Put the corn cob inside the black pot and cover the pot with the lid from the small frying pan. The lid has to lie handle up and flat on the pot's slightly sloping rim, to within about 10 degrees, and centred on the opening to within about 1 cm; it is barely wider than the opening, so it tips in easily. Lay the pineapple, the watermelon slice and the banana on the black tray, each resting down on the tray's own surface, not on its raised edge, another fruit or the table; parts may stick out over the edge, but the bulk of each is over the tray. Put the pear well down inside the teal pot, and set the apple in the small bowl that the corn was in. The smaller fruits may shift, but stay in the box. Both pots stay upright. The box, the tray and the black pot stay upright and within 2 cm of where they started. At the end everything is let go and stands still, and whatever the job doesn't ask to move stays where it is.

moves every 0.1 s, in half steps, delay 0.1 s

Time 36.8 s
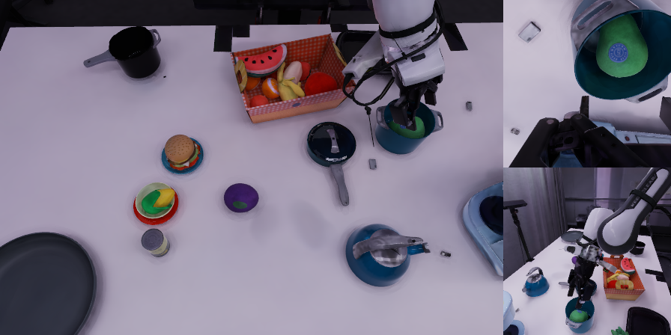C563 R587646356544588485562482576079e524522454

R326468582513444539500
R315488588517430543500
R318494588520422543500
R325496586526414540500
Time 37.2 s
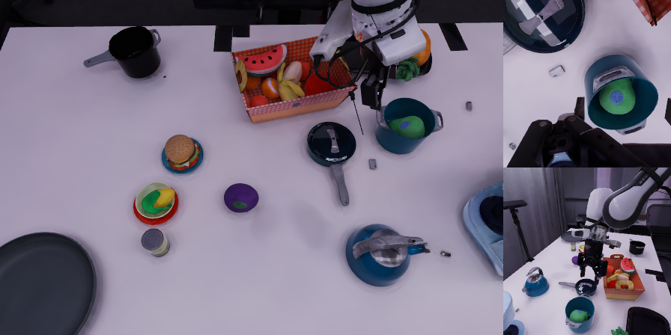C563 R562641368529596503539485591079e521514462

R329496579528412537500
R329494571534412531500
R326494565536414525500
R331496559536422520500
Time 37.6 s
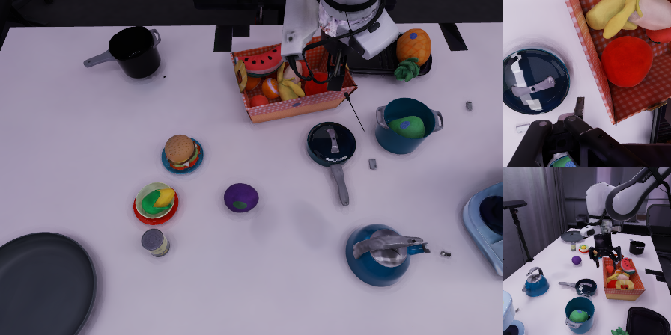C563 R537640381505596526501474596079e519512464

R337500553536430514500
R359504544532446510500
R380508533527458506500
R412512519519472503500
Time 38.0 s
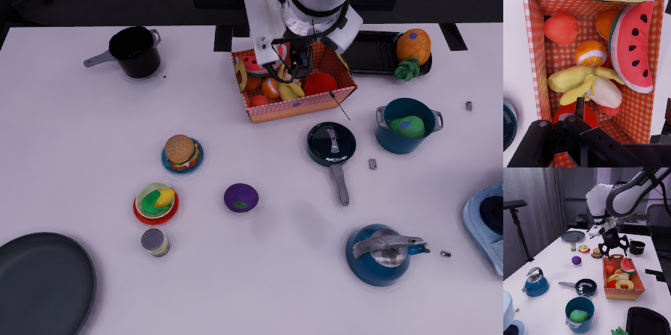C563 R513638391489590541475457587079e517513464

R434514510514480502500
R459514500509486502500
R476512494506490503500
R484512491504492501500
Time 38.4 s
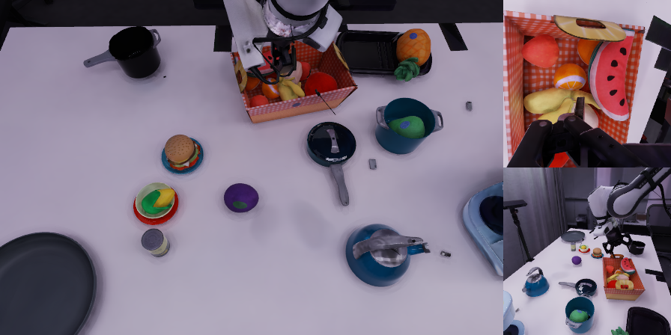C563 R508638393486589544471454584079e515513464

R488510489504494501500
R488510489503494503500
R487512488
R491512489
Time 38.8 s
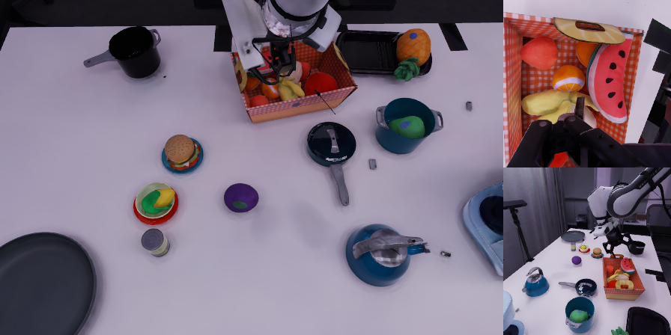C563 R507639393485589544470454583079e515514464

R497510492
R500506494
R501500496
hold
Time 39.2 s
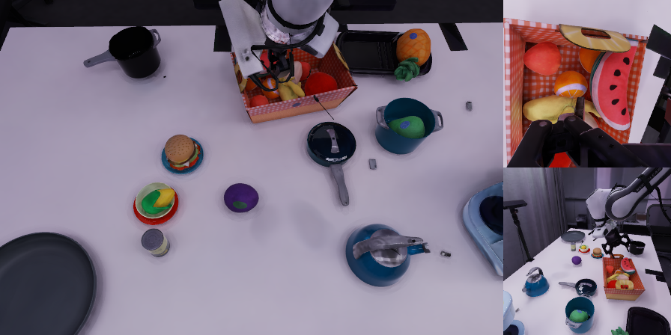C563 R507640392484588545469453582079e515515462

R501496501
R500496503
R499498504
R499498504
R499498504
R499498504
R499498504
R500498503
R502498504
R502498504
R502498504
R500498503
R499498504
R499498504
R498512509
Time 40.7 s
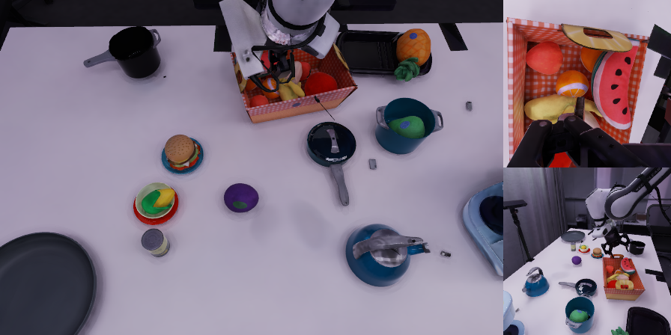C563 R507640392484588545469453582079e514515462

R496524513499500499500
R492548523
R490570526496500496500
R487582529
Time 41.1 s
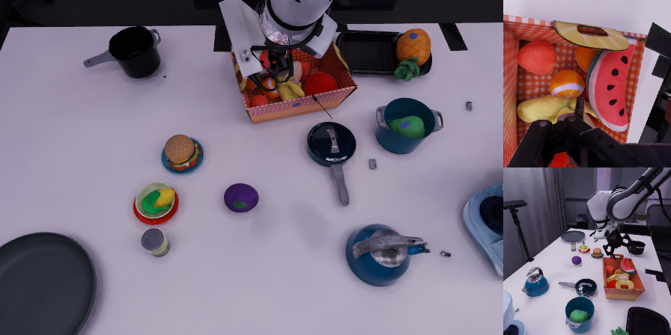C563 R506644395485588546468452582079e514515462

R484588529
R487580523
R489572517
R493556507
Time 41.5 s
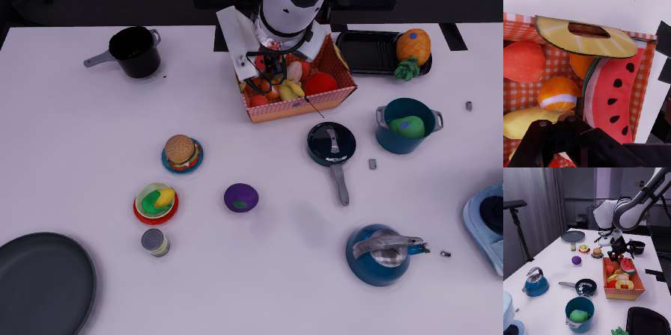C563 R504653401486588546467452582079e512516462

R494546500
R495534493494504503500
R495526490494504503500
R495522490496504502500
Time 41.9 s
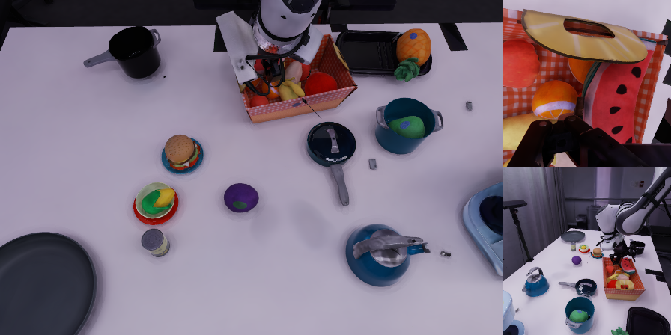C563 R504656403486588545467453582079e511517461

R495522487
R495522487
R495520487
R497520489
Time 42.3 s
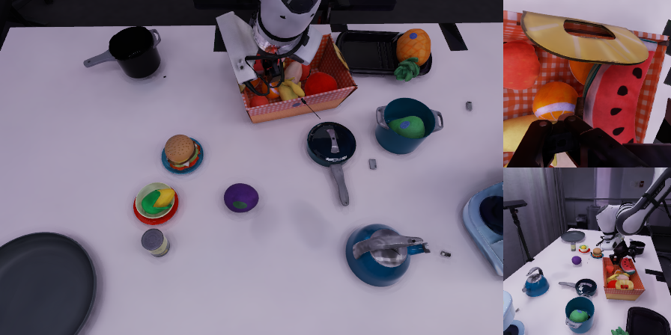C563 R504657403486588545468453582079e511517461

R498514490
R500508492
R501502493
R501496493
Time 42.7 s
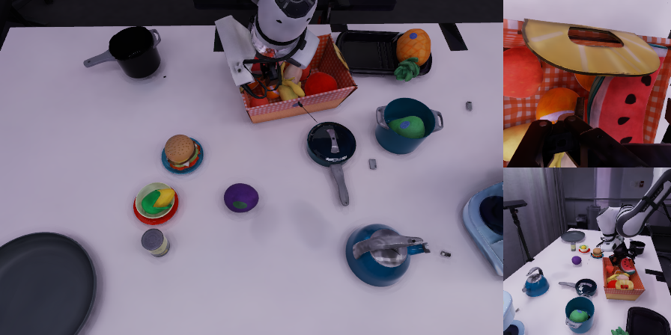C563 R504659402486589544468454583079e511518460

R501496493
R498496496
hold
hold
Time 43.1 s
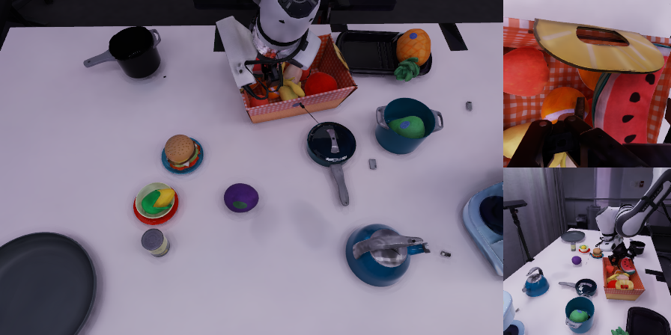C563 R504659401486589543468455583079e511518460

hold
hold
hold
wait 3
R501498501501500501460
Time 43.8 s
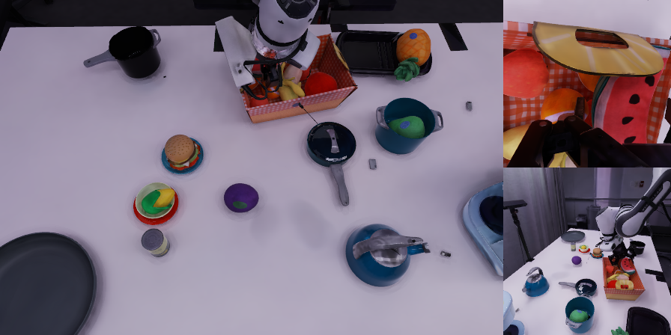C563 R504659401486589544469454583079e511518460

R501498501501500501460
R501498501500500500460
R501500499500500500460
R501500501500500500460
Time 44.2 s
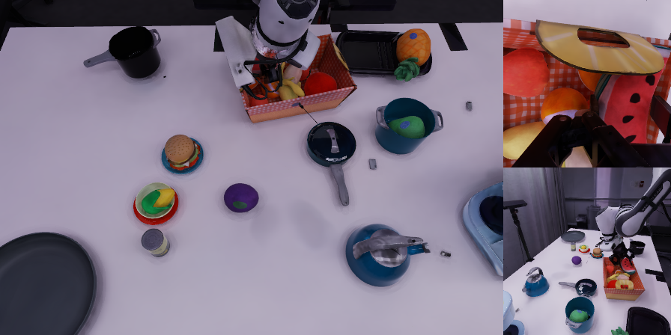C563 R504659401486589544469454583051e511518460

R501500501500500500460
R501500501500500500460
R501500501500500500460
hold
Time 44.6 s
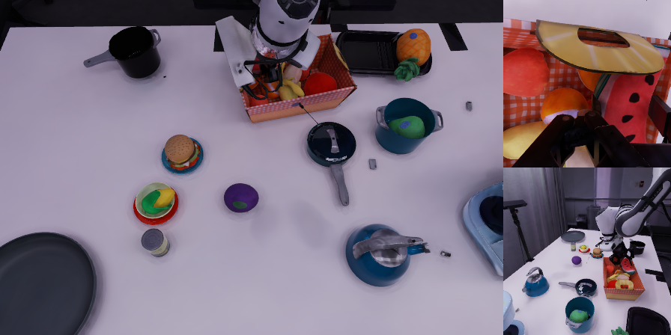C563 R504659401486589544469454583051e511518460

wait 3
R509486505
R513474509
R528442517500502503490
R538412524499504504490
R545374531494528519490
R548350536489550533490
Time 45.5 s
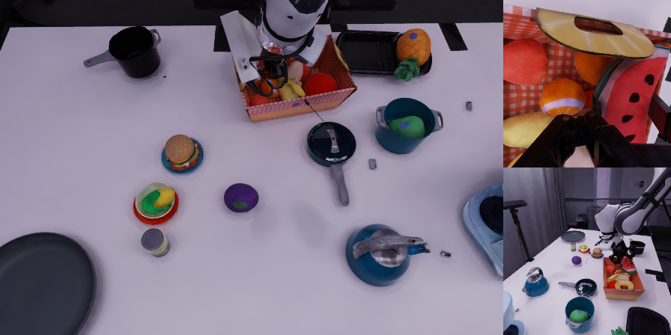C563 R507652402484588545472453583051e514514463

R558352543482568546490
R569366550479578552490
R582400556475582553490
R586426560474584555490
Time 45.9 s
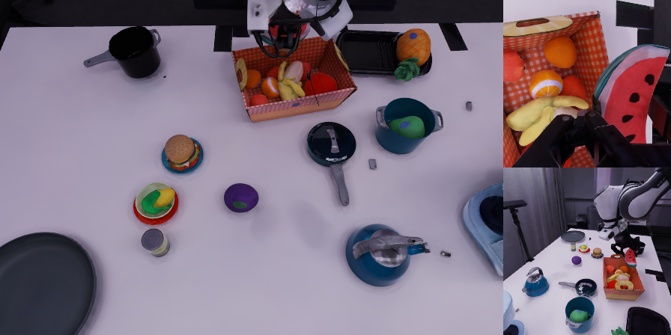C563 R518631406476587544521461590051e523505473

R587456562472584553490
R587474562470584554490
R584490559468584552490
R584498556467584554490
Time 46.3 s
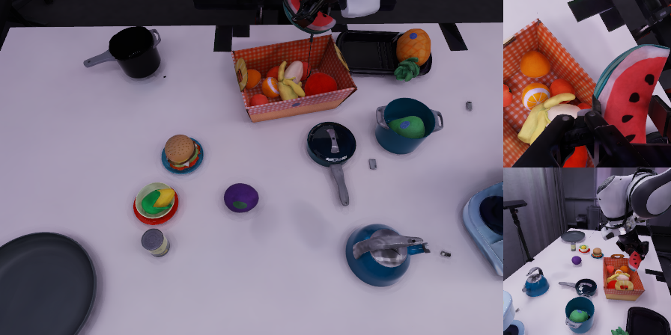C563 R530628411470585542559482579051e530501478

R581506553465584552490
R581510550465584552490
R578516548463584552490
R577522546461582554490
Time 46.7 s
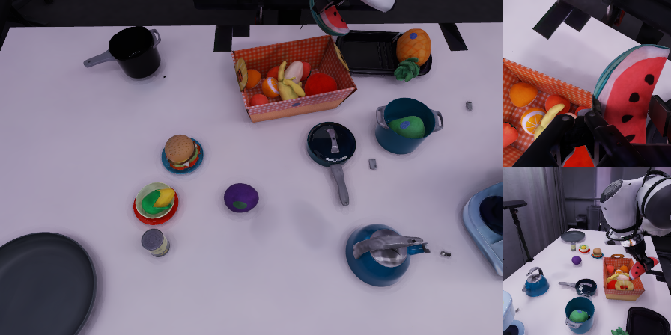C563 R542630418463583541586514548051e535501479

R578532545460582553490
R577540544460580553490
R578548542458578554490
R580556541457578553490
